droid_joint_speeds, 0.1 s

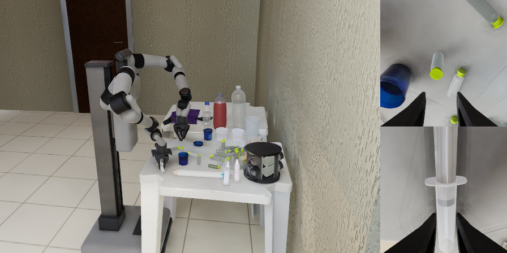R joints -53 70 -100 -135 -24 44 -45, 215 -170 16, -1 0 -100, 94 33 -1, 21. L joints -82 33 -92 -108 -32 -30 -58, 305 2 115, 1 0 -100, 26 97 0, 32. Camera 515 -1759 832, -9 94 -34, 100 9 0

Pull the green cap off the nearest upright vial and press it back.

[-0.28, 0.17, -0.05, -0.19, 0.08, -0.06, -0.13, 0.59, 0.16, -0.12, -0.08, 0.04, -0.15, 0.14, 0.02, 0.64]
